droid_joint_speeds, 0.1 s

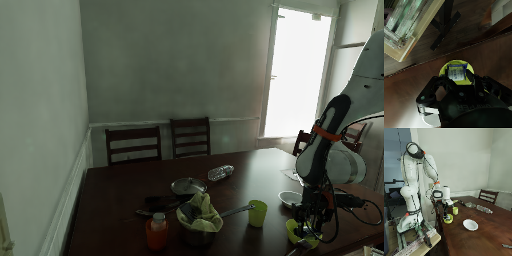R joints -26 2 -9 -167 12 168 4, 254 -198 67, -2 3 -100, 76 65 0, 57. Camera 195 587 575, 59 -77 -23, -79 -62 4

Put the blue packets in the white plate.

[0.00, -0.41, -0.14, -0.10, -0.46, -0.30, 0.34, 0.80]
